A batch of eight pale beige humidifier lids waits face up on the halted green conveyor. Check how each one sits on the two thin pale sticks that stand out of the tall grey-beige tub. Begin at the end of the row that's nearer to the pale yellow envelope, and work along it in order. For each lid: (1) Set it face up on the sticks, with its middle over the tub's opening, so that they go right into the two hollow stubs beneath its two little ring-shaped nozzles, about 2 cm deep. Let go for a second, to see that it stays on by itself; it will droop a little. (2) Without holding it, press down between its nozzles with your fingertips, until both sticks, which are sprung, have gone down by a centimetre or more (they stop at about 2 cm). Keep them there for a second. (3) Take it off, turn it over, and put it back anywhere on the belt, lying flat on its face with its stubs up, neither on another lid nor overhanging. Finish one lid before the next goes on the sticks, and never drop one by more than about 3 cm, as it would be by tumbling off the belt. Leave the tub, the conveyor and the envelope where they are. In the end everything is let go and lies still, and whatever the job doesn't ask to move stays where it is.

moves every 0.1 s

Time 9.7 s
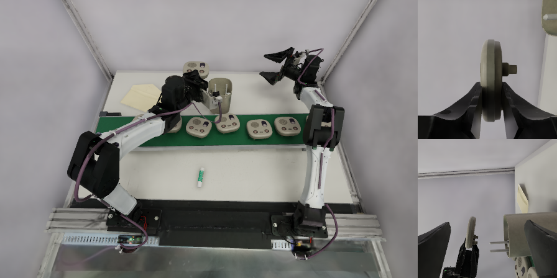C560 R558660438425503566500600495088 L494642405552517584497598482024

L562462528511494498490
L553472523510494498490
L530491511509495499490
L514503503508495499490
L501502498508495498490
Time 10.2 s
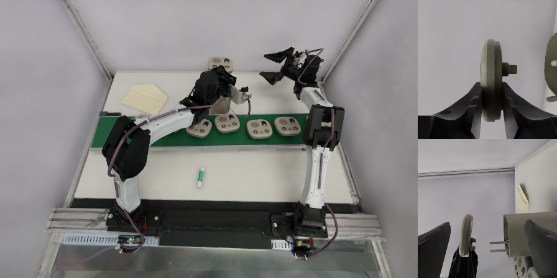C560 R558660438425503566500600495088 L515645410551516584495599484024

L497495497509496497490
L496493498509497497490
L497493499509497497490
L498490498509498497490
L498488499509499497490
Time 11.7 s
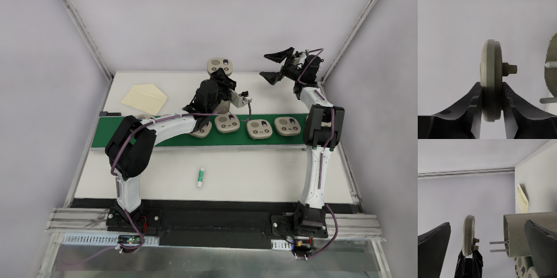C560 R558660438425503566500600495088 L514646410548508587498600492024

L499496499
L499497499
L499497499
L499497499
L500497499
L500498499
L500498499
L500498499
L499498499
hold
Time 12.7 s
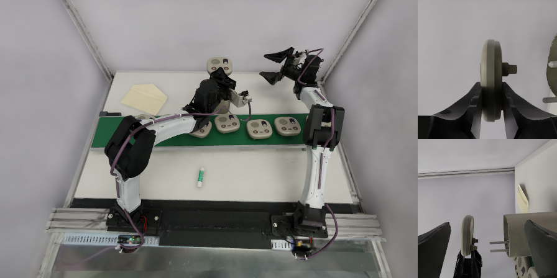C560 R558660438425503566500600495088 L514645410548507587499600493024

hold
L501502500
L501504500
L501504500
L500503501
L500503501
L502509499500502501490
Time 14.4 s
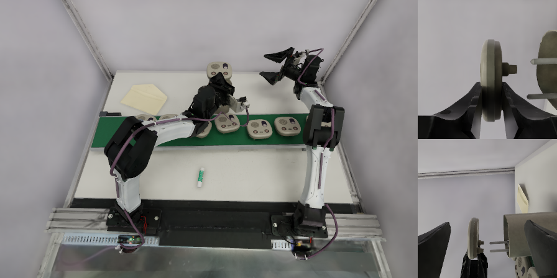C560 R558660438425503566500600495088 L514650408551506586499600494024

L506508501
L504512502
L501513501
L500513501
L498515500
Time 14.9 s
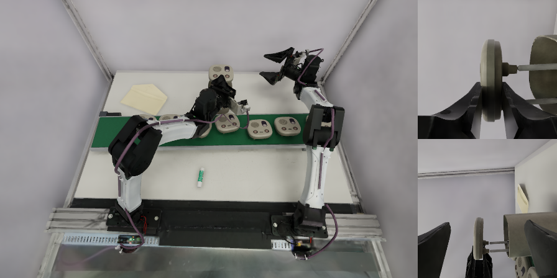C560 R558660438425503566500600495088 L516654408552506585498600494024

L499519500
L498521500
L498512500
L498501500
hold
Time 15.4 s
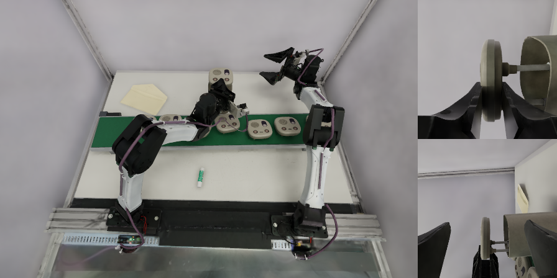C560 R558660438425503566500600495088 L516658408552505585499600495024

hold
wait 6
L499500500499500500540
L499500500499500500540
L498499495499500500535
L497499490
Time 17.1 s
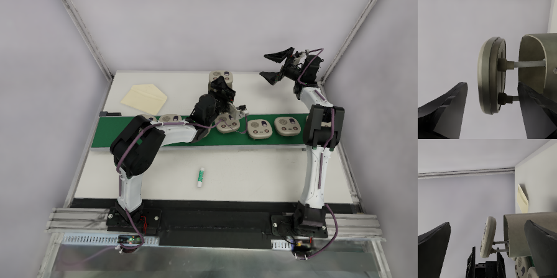C560 R558660438425503566500600495088 L515658406552506585498600494064

L496498486
L494497477
L492489469495499503500
L492478468492499505500
L494469485483498511460
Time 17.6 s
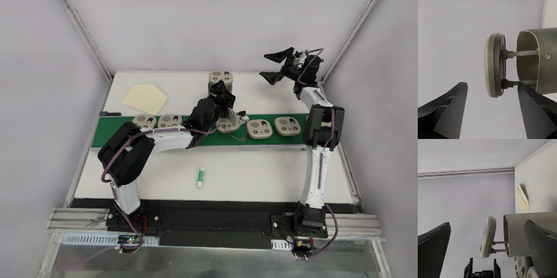C560 R558660438425503566500600495088 L514654396554511584494599491059

L494470502475497517460
L499490524472496518460
L500515533472496519475
L498549538472497520479
L501574541470498522492
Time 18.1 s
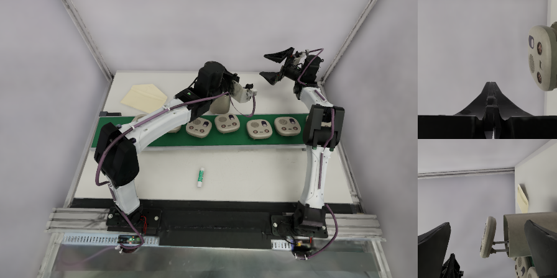C560 R558660438425503566500600495088 L516638404548532582484595472000

L502578530475500518500
L501564519481500512500
L498554506486500508500
L499547503490500505500
L497552500489500505500
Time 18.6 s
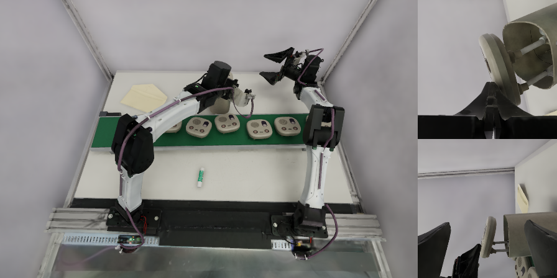C560 R558660438425503566500600495088 L515655409542552574471585457000

L493564496486499507500
L490579491482499509500
L486593486478499512500
L484599483475499514500
L482604480473499515500
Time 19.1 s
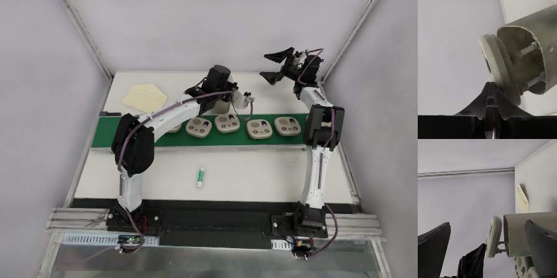C560 R558660438425503566500600495088 L515658409543551574472586457000

L482600480473499515500
L482597481474499515500
L482595481474499515500
L482594481474499515500
L482593481474499515500
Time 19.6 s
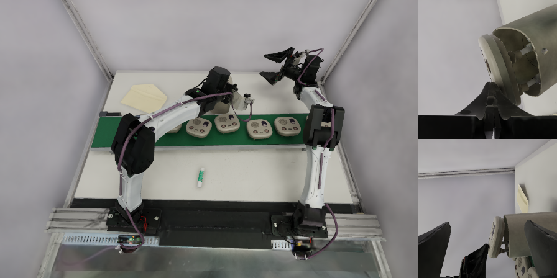C560 R558660438425503566500600495088 L515660408543552574471585457000

L482592481474499515500
L482592481474499515500
L482592481474499515500
L482592481474499515500
L482593481474499515500
L482593481474499515500
L482592481474499515500
L482592481474499515500
L482593481474499515500
L482593481474499515500
L482592481474499515500
L483582483477499513500
L485572485479499512500
L488547489485499507500
L491522493491499503500
L494492498498499498500
L498464503505499493500
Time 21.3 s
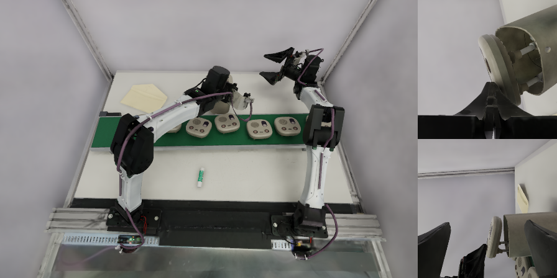C560 R558660438425503566500600495088 L515658408543551574472586458000

L498450504506499493500
L499437506507499492500
L499435493508497490500
L497441479510495488500
L496470460511491486500
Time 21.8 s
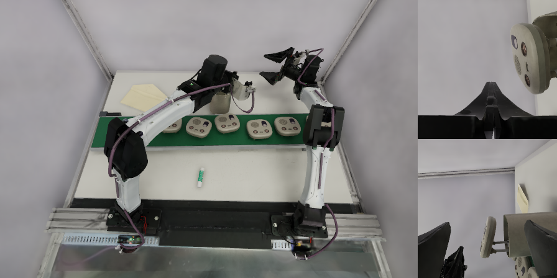C560 R558660438425503566500600495088 L514640405546540579480592465000

L499495450514488484500
L503528466513486487540
L502545490513484489540
L498540510511484490540
L494535517510485491519
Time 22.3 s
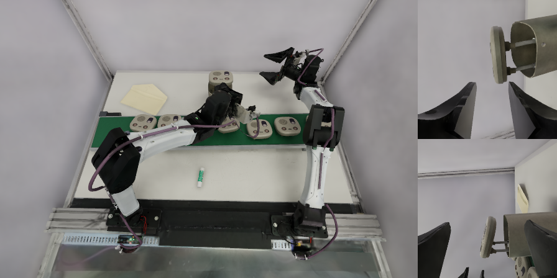C560 R558660438425503566500600495088 L516651392540527587490596475045

L497522514507489493515
L499510510505493494508
L500503509504495495500
L501504507502497496500
L502508506501497498500
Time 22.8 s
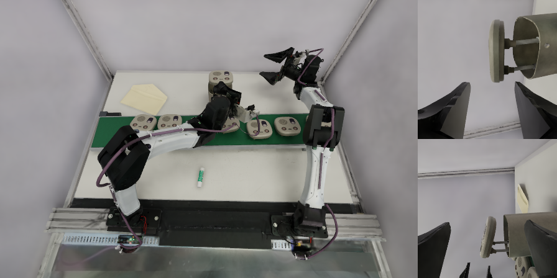C560 R558660438425503566500600495088 L514652394536520591497598480056

L502511506
L502512505
L502510503
L501503502
L500497501
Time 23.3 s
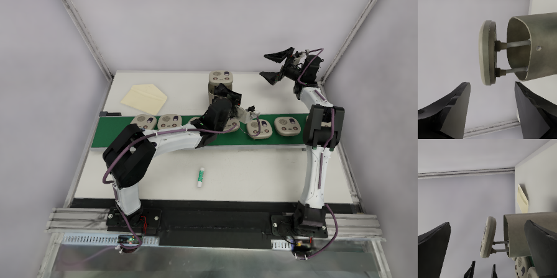C560 R558660438425503566500600495088 L515656395534521592497598479056

L500496500
L500497500
L500497500
L500497500
L500498500
L500498500
L500497500
L500497500
L500498500
L501498500
L501498500
L501498500
L500498500
L500498500
L500498500
L501498505500501500494
L502499510500501500494
L503499515500501500495
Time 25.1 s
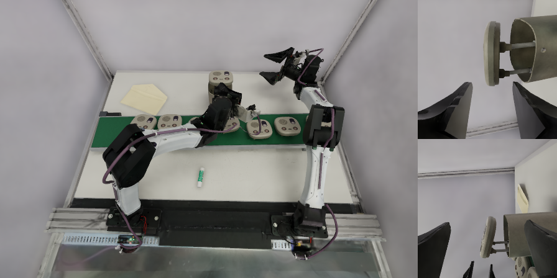C560 R558660438425503566500600495088 L515654396534518592499598481051

L502504518
L500511516
L500516510497500503500
L501515505497501503500
L502512503498501503500
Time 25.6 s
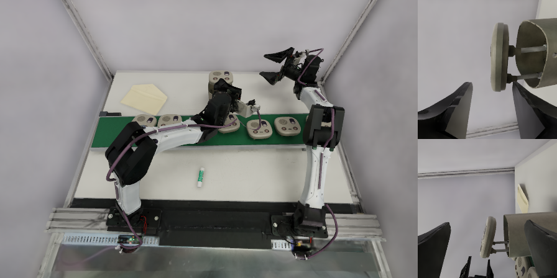C560 R558660438425503566500600495088 L515653399534518592500598481051

L502511503498501502500
L502511503498501502500
L502511509
L501510515
L501508520
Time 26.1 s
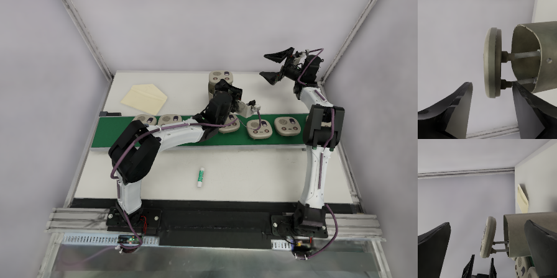C560 R558660438425503566500600495088 L516656402535520592498598480051

L500506522
L501505521
L502505520500502501500
L502503513
L501502507
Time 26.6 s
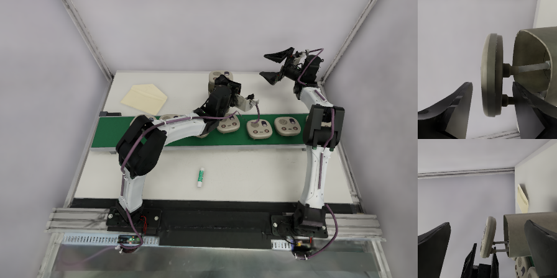C560 R558660438425503566500600495088 L516658409535520592499598479051

L501501502500501501461
L501499500500501501461
L501499500501500501471
L500499500501500501489
L500499500501500501489
L500499500501500501489
hold
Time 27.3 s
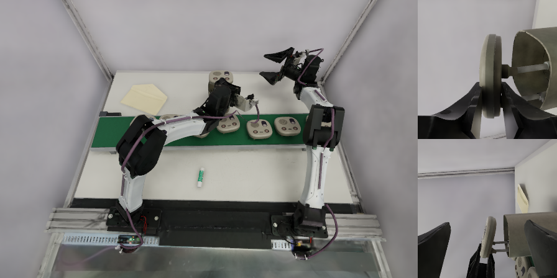C560 R558660438425503566500600495088 L516658410535520591498598479024

hold
L500492500502500498490
L500483500504500496490
L499471499507500493490
L499459498510500490490
L498453498512500490490
L498447498515500490490
L498448498514500490490
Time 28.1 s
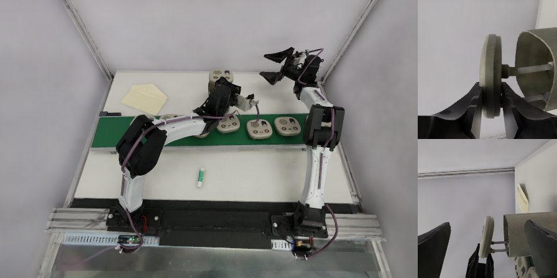C560 R558660438425503566500600495088 L516656410536518592498598482024

L497451497513500490490
L497458496510500491490
L496460496509500491490
L496461496509500491490
L496463496508500491490
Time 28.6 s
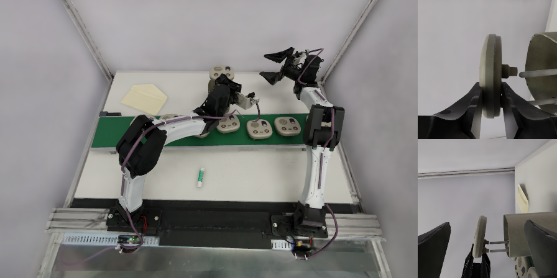C560 R558660438425503566500600495088 L517653410536513592500599486024

L496467496507499492490
L496472496505499494490
L497484497503500496490
L499498498
L501508500
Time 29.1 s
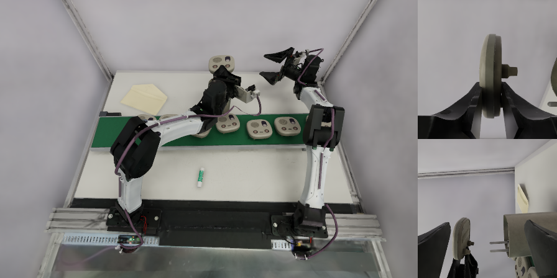C560 R558660438425503566500600495088 L516641409537502593508599495024

L501514501497500503490
L501514501497500503490
L501514501497500503490
L501514501497500503490
L501513501497500503490
L501513501497500502490
L501511501497500502490
L501509501
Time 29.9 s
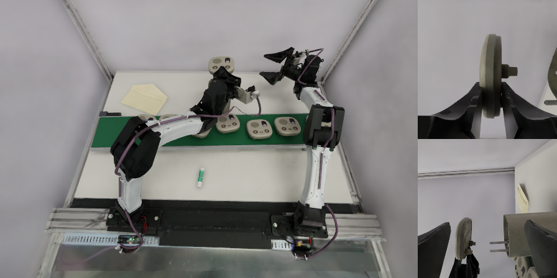C560 R558660438425503566500600495088 L516643409537504593507600493024

L501507501
L501505501
L501504501
L501504501
L501503501
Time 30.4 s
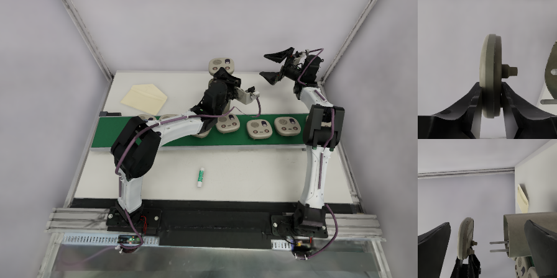C560 R558660438425503566500600495088 L516644409537506593506599492024

L501502500
hold
hold
L500498500
L490495496497497493490
L480493492494495487490
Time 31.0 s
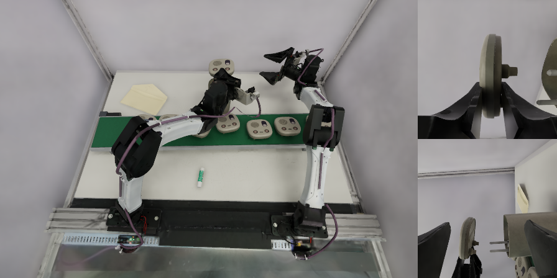C560 R558660438425503566500600495088 L516646409537507593508599490024

L456488483486489472490
L434477474481483459490
L413462468479476445490
L402454466480471436490
L400467464480468433490
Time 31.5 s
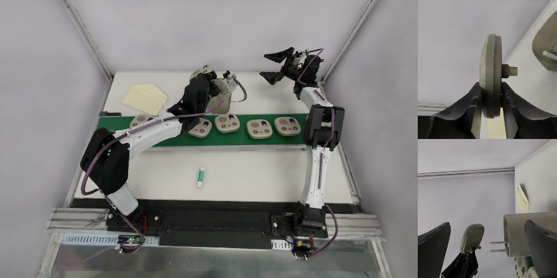C560 R558660438425503566500600495088 L492640400522514597557579476024

L403489463479468433490
L407510463479468434490
L410522462480468434490
L411526461483466433490
L415525461487466433490
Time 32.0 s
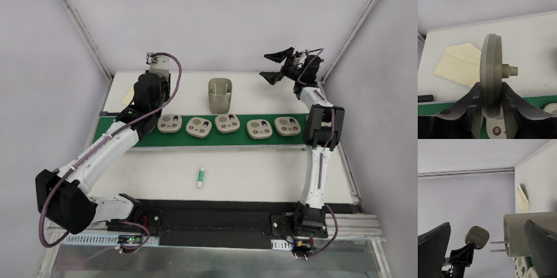C560 R558660438425503566500600495088 L452639388494526596599510503024

L419526461492465433490
L423529462496466434490
L427535463499466436490
L430538465501466437490
L434539468505466439490
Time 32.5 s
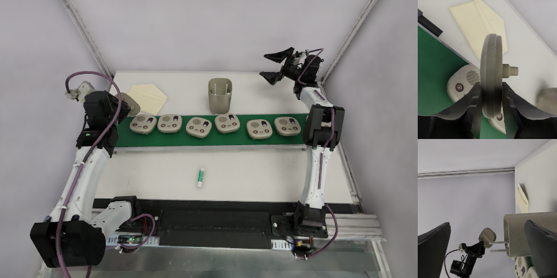C560 R558660438425503566500600495088 L415652373470541586566444550024

L437540471508467441490
L447538479510471449490
L455533487512475456490
L471520505512485470490
L481514518511493482490
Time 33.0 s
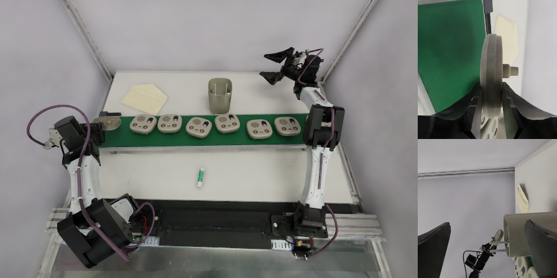C560 R558660438425503566500600495088 L392671363463556574503421561024

L490505523509499491490
L493500521509501497490
L494496517508501500490
L493496515507501501490
L494496510505501501490
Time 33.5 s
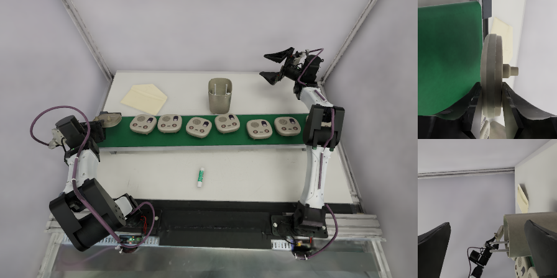C560 R558660438425503566500600495088 L389675369466554577498418557024

L496496507504501501490
L498494504503501501490
L498493503503501501490
L499494502
L499495502
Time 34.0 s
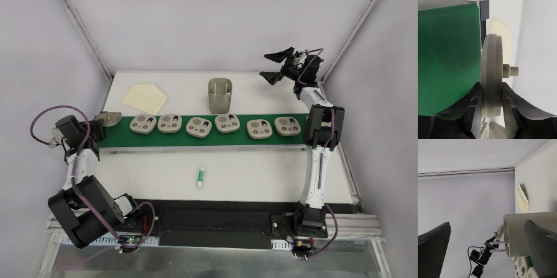C560 R558660438425503566500600495088 L389675370466553577498417556024

L499495502
L499496502
L499497501
hold
hold
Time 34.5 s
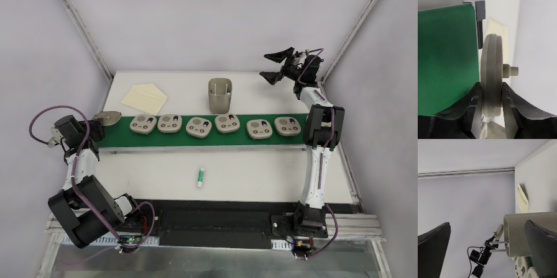C560 R558660438425503566500600495088 L389674371466552579499416555024

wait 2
L500508500
L500516500
L500525500501499500490
L501533499
L501528498501499500522
L500519499502499501522
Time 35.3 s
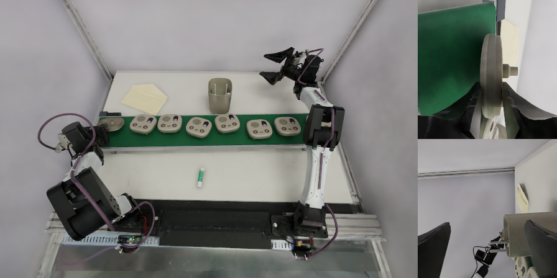C560 R558660438425503566500600495088 L389684370467553578498417555034

L499510498503499502519
L499511496
L500514491
L501516488
L502513479
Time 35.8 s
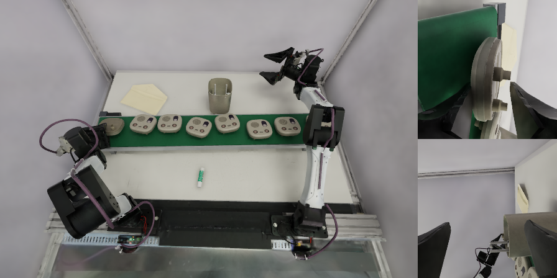C560 R558660438425503566500600495088 L388685369465549580499415552045

L502509473
L506503471497505504500
L511499472495509508500
L524498479489523520500
L535500484484533530500
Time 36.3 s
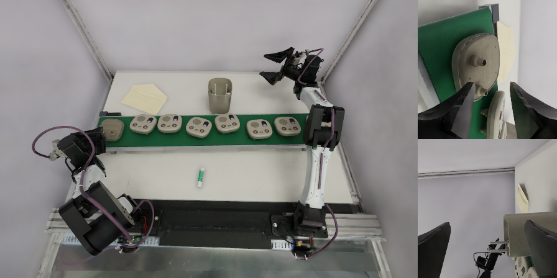C560 R558660438425503566500600495088 L389680362465543583513414550045

L542502486481542541500
L543499488481547548500
L542494491484550554500
L540493491487550557500
L538497489490550558500
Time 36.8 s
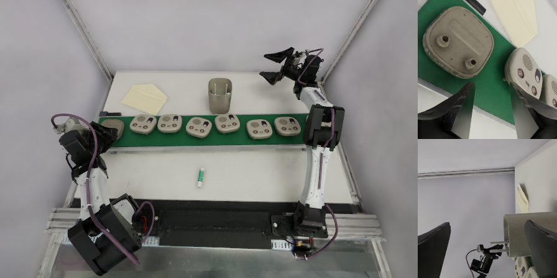C560 R558660438425503566500600495088 L403675361486540590578449535045

L536500488493549559500
L533502488497549559500
L532501490500549560500
L531502490504548560500
L531505490507548560500
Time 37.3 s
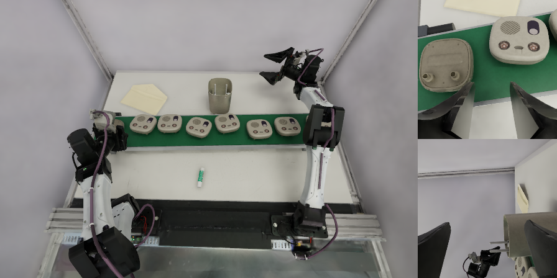C560 R558660438425503566500600495088 L415671359510536593597516483045

L530509490511548559500
L530517489512548558500
L530526488514547557500
L531527488517548556500
L530528489521547554500
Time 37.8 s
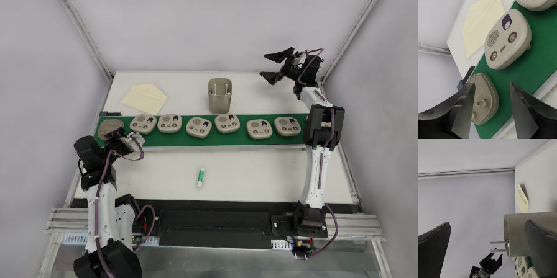C560 R558660438425503566500600495088 L424671357535532588544577454045

L530526490524547552500
L519528499520538540500
L512527508516530529500
L507524512509520516500
L505519510506512509500
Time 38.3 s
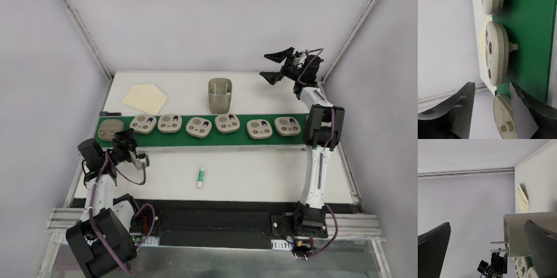C560 R558660438425503566500600495088 L427681360551535578493593463045

L503512507504508505500
L503508506503505503500
L504511502499504500500
L505510499498503499500
L506508496498503499500
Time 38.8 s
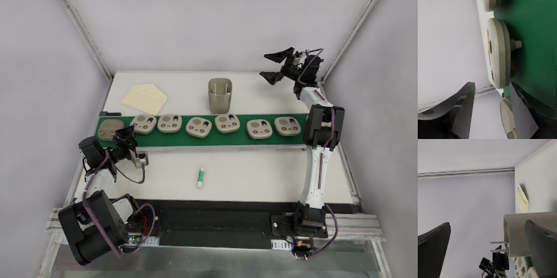C560 R558660438425503566500600495088 L426681363552533579487594470045

L507509495497503498500
L507511493495503497500
L507513493494503497500
L507513493494502497500
L505512494495501497500
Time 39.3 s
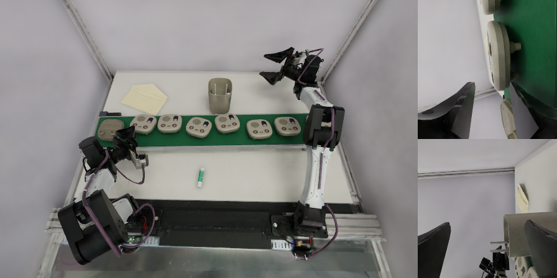C560 R558660438425503566500600495088 L427682363553533578486594469045

L504508495496501497500
L503506496497500498500
L502505497
L501503499
hold
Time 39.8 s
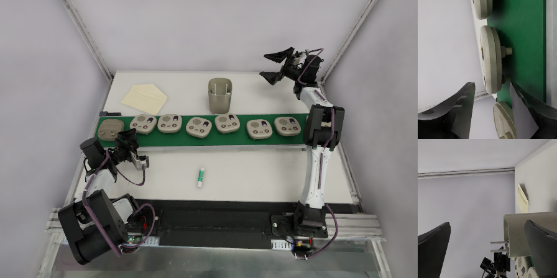C560 R558660438425503566500600495088 L427684361555534576488593466045

hold
L499498501
L498499501
L498499501
L499499501
L499498501
L499498501
L498498501
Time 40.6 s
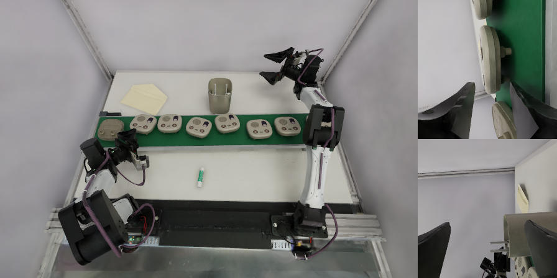C560 R558660438425503566500600495088 L427684361555534576489593466045

L498498501
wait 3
L501504503
L503508506501501501500
L505514509
L507517510
